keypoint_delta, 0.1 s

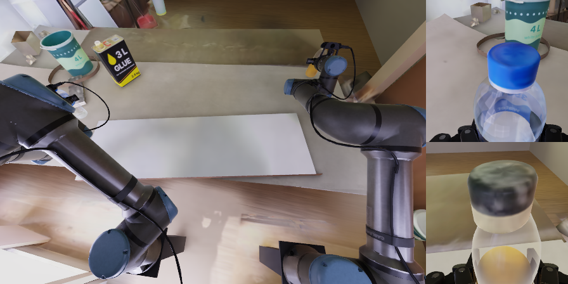R 568 642 884, 24 50 83, 96 0 -27, 59. L -805 619 622, -53 47 71, 80 0 60, 58. Camera 758, -4 87 49, 100 5 0

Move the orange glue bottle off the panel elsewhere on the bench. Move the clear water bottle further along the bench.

R499503501540501488461502510 L500500500467500476532500524
